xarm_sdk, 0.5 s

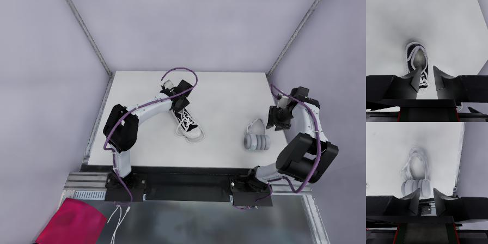R 262 -422 127, 28 -5 -96, -19 -98 0, 40. L 400 41 107, 62 2 -78, 50 -78 37, 36. Camera -121 16 851, 49 2 -87, 3 -100 -1
right.set_servo_cartesian([262.0, -422.4, 126.9, -179.8, -16.7, -10.8])
right.set_gripper_position(390)
left.set_servo_cartesian([400.0, 41.4, 107.2, 154.5, -29.9, 45.8])
left.set_gripper_position(350)

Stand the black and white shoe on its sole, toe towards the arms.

right.set_servo_cartesian([262.2, -422.5, 127.0, -179.8, -16.7, -10.8])
right.set_gripper_position(391)
left.set_servo_cartesian([409.7, 43.9, 91.9, 154.9, -29.9, 45.0])
left.set_gripper_position(341)
